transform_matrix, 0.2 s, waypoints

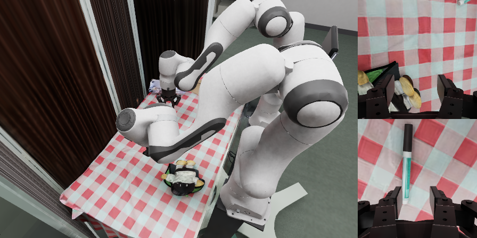R 494 -14 120, 1 3 -100, -89 -45 -2, 32. L 375 274 202, -2 -42 -91, -4 -91 42, 48. Camera 66 684 934, 31 -59 -75, -89 -46 0
right matrix: 0.452 -0.892 0.009 0.494 -0.892 -0.451 0.033 -0.014 -0.025 -0.023 -0.999 0.120; gripper: 0.032
left matrix: 0.999 -0.039 -0.015 0.375 -0.042 -0.905 -0.422 0.274 0.003 0.423 -0.906 0.202; gripper: 0.048

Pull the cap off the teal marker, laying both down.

right matrix: 0.407 -0.914 -0.005 0.505 -0.914 -0.407 0.000 0.004 -0.002 0.005 -1.000 0.111
left matrix: 0.999 -0.039 -0.012 0.375 -0.040 -0.903 -0.427 0.274 0.005 0.428 -0.904 0.202
